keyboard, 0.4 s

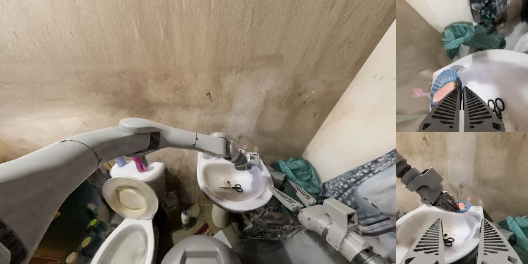R 381 484 292, -19 26 95, 98 0 20, 93. L 319 549 461, 61 72 34, -15 53 -84, 6. Base. Camera 619, 0 54 84, 100 0 0

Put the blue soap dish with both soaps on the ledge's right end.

L> d22 f10 w60 i1 e2 x6
